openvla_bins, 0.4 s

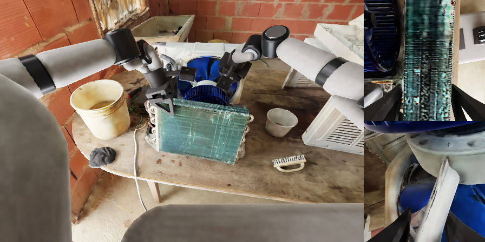R 182 -169 705, -2 31 95, -87 -47 14, 38. L -30 -46 567, 38 72 58, -16 67 -73, 55. Base. Camera 612, -2 -70 -71

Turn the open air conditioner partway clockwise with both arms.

126 128 128 129 126 128 86 128 128 129 128 128 128 136 128 128 128
